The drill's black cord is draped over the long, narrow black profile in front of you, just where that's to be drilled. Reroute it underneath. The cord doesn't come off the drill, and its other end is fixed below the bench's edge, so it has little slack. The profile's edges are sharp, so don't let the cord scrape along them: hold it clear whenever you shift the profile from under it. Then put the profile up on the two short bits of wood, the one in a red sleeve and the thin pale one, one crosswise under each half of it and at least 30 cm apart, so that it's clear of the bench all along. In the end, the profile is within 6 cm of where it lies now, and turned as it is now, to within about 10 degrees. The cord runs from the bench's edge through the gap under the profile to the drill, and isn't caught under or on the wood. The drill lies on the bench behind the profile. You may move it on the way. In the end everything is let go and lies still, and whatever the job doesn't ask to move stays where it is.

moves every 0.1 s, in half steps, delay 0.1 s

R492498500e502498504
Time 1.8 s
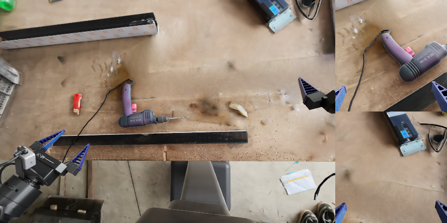C579 R581621281480559578596498526104e608621187 L400623236534560572590501457103e396580124

R468494501498494504500e503490514
R438490499494488506500e507480528
R414488494490486508500e508468542
R399490483486484505500e510460551
R391494471482482503500e509450554
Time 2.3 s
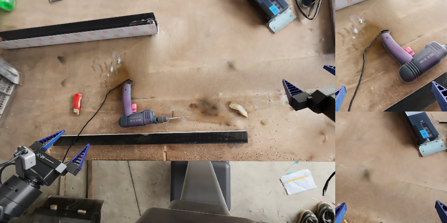C579 R567619280472563572594505533104e609616192 L400623236534560572590501457103e396580124

R398500459478484501500e509440556
R412508448474490497500e509432554
R431516439470496493500e508426550
R455522432468500489500e506422544
R481524431471506485500e504422534
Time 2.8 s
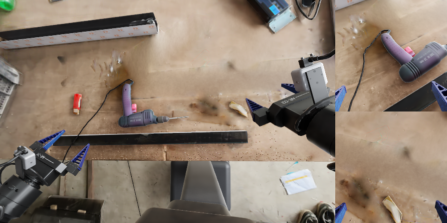C579 R545621267467578553592513538104e611600205 L400623236534560572590501457103e396580124

R503526432473514481500e503422526
R519524437475518479500e501426520
R529518443477520479500e501432512
R534514452481522481500e502442506
R534510462487520485500e502454500
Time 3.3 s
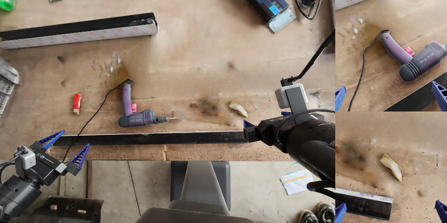C579 R548627251487592536598506520104e612583211 L400623236534560572590501457103e396580124

R527506471490516490500e502468498
R519502483494510492500e500480498
R508500492e500492500
hold
hold
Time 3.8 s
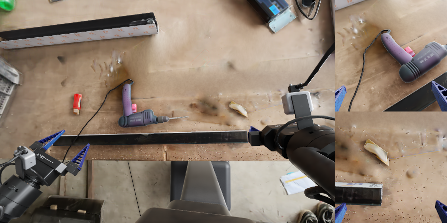C579 R552628246497595531600500510104e612576211 L400623236534560572590501457103e396580124

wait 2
R494502502500496502500e498504502
R472508509498488506500e491512512
R443518517498478510500e479524529
R415526524497468514500e466536542
R391530525497458516500e452544552
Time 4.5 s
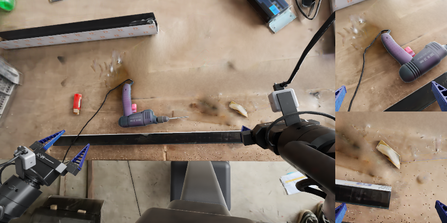C579 R544631248489595529597505522104e609580215 L400623236534560572590501457103e396580124

R371534522499452516500e439550557
R353538515501446518500e425554557
R342542505503440518500e415556554
R334544494507438516500e404554550
R329544480509436514500e394548543
